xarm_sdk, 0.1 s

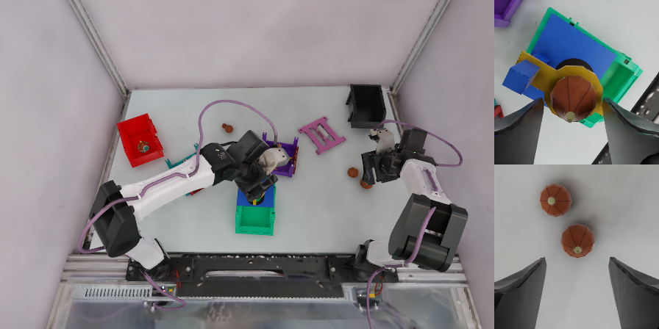R 290 -376 86, 51 14 -85, 26 -96 0, 63. L 212 16 164, 24 -45 -86, -88 -48 1, 57. Camera -174 13 968, 50 3 -87, 1 -100 -3
right.set_servo_cartesian([289.7, -376.3, 86.4, 179.9, -32.1, 15.3])
right.set_gripper_position(639)
left.set_servo_cartesian([212.2, 16.0, 163.6, 179.6, -30.5, -61.1])
left.set_gripper_position(583)

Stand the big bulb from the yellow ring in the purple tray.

right.set_servo_cartesian([289.5, -376.5, 86.4, 179.9, -32.1, 15.3])
right.set_gripper_position(642)
left.set_servo_cartesian([214.7, 11.2, 163.4, 180.2, -31.7, -61.4])
